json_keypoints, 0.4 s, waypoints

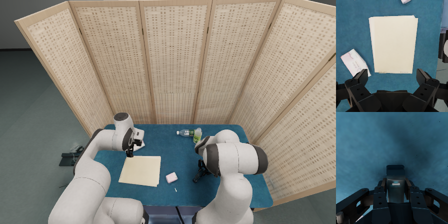R 320 -238 26, -30 30 -91, -71 -70 0, 28. L 336 245 317, 1 2 -100, -100 2 -1, 85. Camera -101 -14 1144, 68 5 -73, 5 -100 -2
{"right": {"points": [356.1, -273.9, 135.0, 337.8, -221.1, 26.1, 303.2, -255.1, 26.2]}, "left": {"points": [334.9, 243.3, 437.0, 283.2, 246.5, 316.8, 388.1, 244.2, 317.4]}}

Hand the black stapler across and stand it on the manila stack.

{"right": {"points": [357.1, -265.9, 176.6, 330.1, -222.3, 67.7, 315.3, -235.9, 67.7]}}
